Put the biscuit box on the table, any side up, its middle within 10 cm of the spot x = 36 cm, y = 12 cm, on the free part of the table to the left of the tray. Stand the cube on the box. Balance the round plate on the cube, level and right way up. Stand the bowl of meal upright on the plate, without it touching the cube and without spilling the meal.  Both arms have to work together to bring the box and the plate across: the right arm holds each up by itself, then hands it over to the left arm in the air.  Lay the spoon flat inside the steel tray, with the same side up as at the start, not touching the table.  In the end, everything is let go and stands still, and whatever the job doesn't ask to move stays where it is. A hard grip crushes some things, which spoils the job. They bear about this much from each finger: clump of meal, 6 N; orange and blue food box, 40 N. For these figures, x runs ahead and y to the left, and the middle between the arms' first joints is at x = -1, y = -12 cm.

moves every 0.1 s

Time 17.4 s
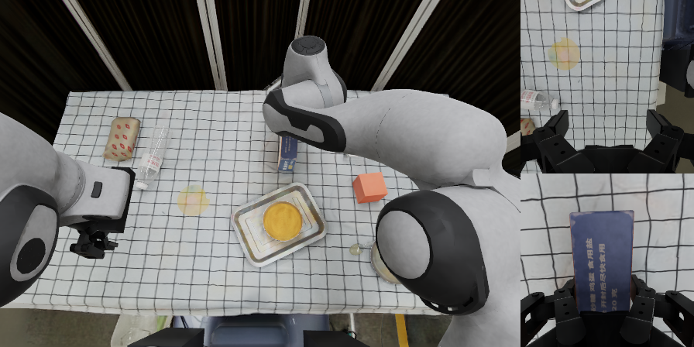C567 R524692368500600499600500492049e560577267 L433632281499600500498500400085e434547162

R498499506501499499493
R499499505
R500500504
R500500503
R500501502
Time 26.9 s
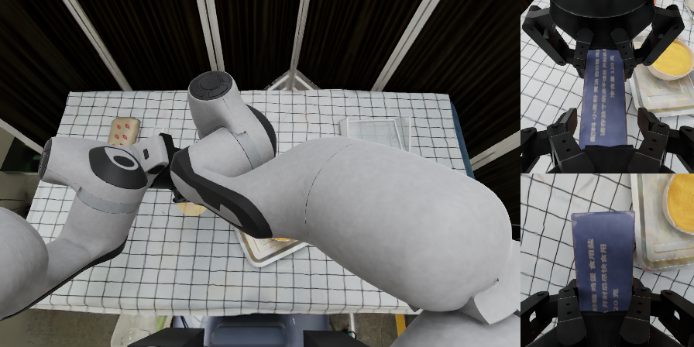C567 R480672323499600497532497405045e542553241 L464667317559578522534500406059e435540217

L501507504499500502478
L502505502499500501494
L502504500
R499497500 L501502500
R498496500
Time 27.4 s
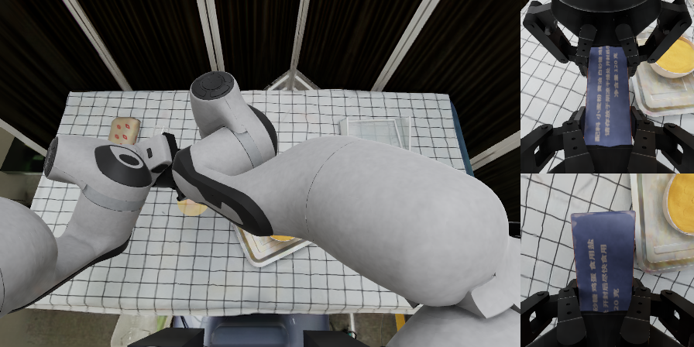C567 R480673323499600496531497405045e542553241 L465668318558579521534500406045e436541219

R498496500
R498497499
R498497499
R499497499
R499497499500499499540 L501500498
R499498498500500499540 L501500498
R500498498500500499538 L502500498
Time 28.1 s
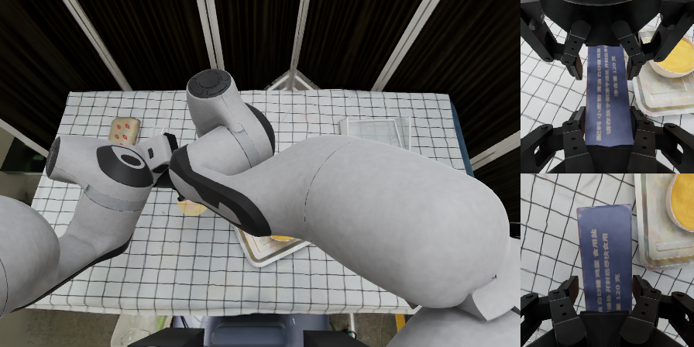C567 R478671324498600497533498406066e542553241 L465669318557579520534500406045e436541219

R505502497499500499525 L500498500
R509506498499501498513 L498494502
R509507499 L498493502
R508506499 L498493502
R505506499 L498494501
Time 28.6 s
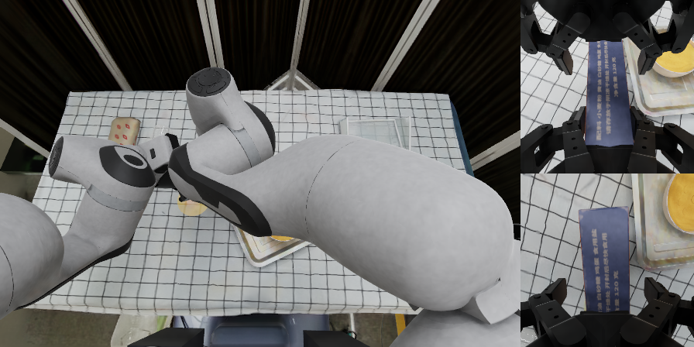C567 R480671323499600496532497405085e542553241 L465670318557579520534499406045e436541220

R502505499 L498494500
R500503499 L498495499
R499501500 L498496499
R498500501 L498498498
R502489503 L499500497
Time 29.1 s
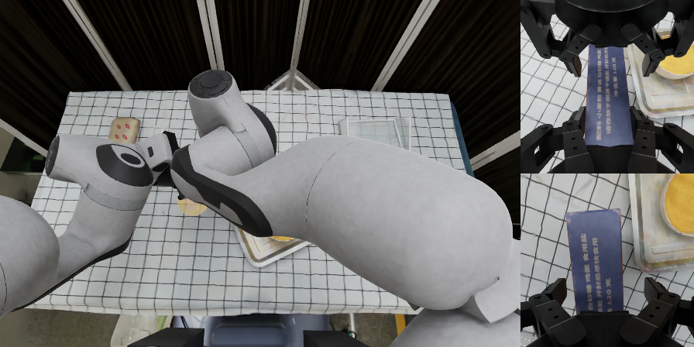C567 R480672323500600496532496405085e542552240 L465668319557579522535500406045e436541219

R505477504 L500501496
R514465505501501500500 L500501496
R523456506 L501501497
R526456504499502500500 L501500498
R535464502499508501500
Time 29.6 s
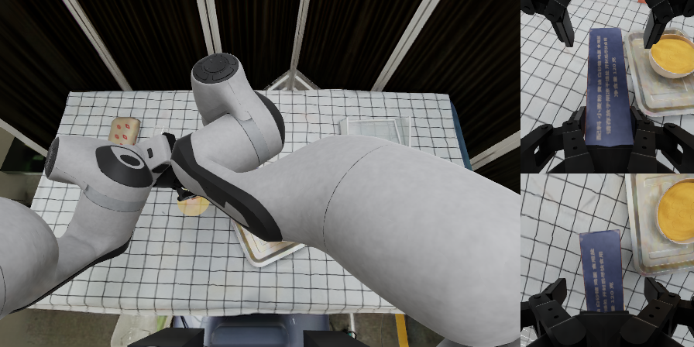C567 R485662325501600498530498405085e544549236 L465668318557579521535500406045e436541219

R541474500499514502500
R540484497498515502500
R544491494498518501500 L495501494
R546494492498520501500 L490502488
R541495492498519501500 L487503486
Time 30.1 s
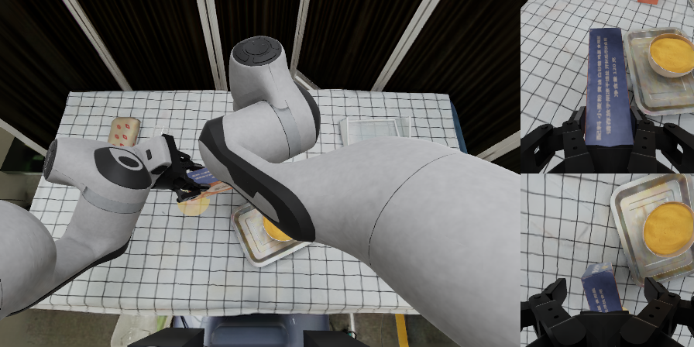C567 R499657327500600498513498401085e548546231 L464669317558579521535500406045e435541218

R543494492499520501500 L479503479501500499500
R544494493500521501500 L474503474
R539494493500519501500 L474503474
R541494493500520502500 L472503471
R543494494501521502500 L472503470502502500500
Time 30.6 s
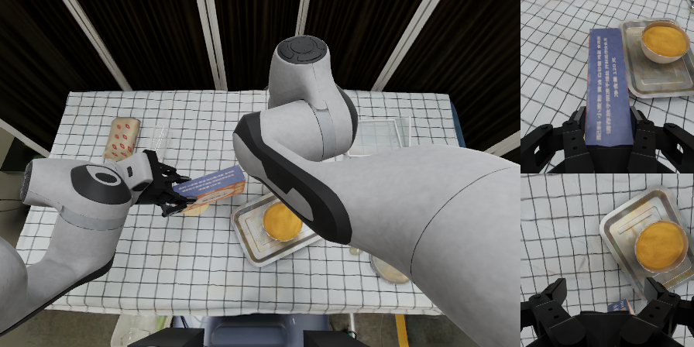C567 R516657326501600497488497401085e552544226 L455671309558578523537499407045e432539213

R539494495501520502500 L474503473502502500500
R541494495501521501500 L473503471502502500500
R542494495501522501500 L471503470
R538495495501520502500 L473502472
R540495495501520502500 L472502471502502500500
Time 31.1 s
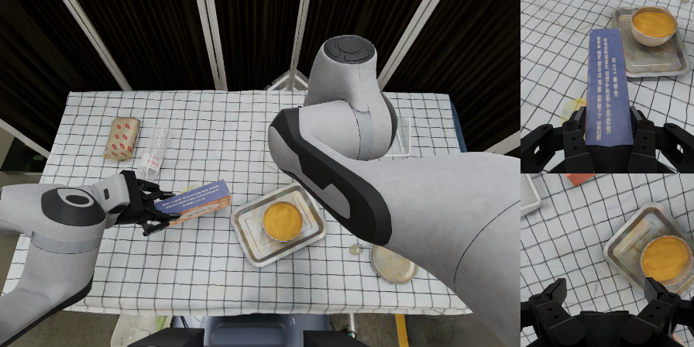C567 R532656327501600498464498407085e555542222 L445673298559578523538499407045e428539206

R542495495501521502500 L471502471503502500500
R538495495501520502500 L473502473503502501500
R540495496501520502500 L472504472
R541495496501521502500 L472505472502501501500
R537495496501520502500 L475505475
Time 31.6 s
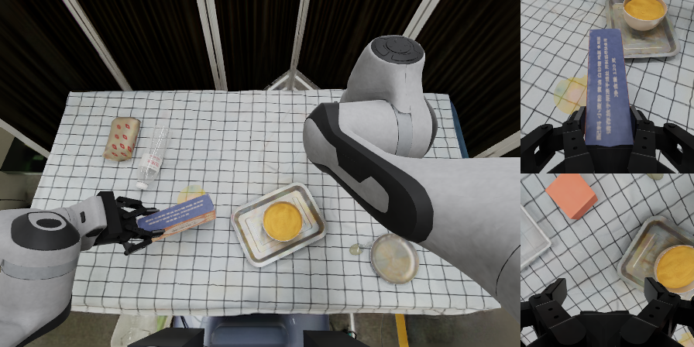C567 R547655326501600498445499417085e557541220 L437674289559577525538501408045e426539200

R539497496501521502500 L479509480
R541498496501521502500 L483513484
R536499496501519502500 L487514489
R538504495501520502500 L490518493
R539508495501522501500 L491523497
